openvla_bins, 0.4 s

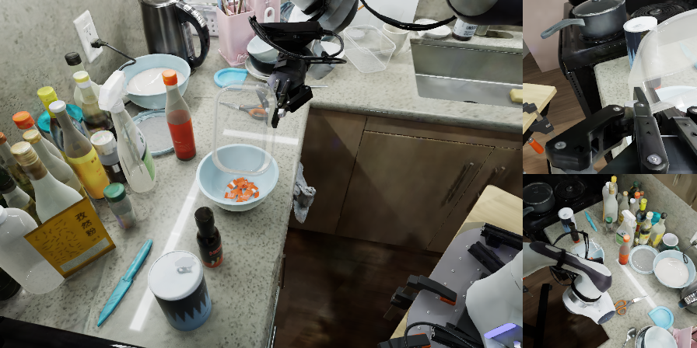R 23 -109 720, -31 88 -37, -90 -14 41, 7. Camera 666, 0 -67 -74

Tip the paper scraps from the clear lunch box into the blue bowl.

120 137 91 212 126 119 1
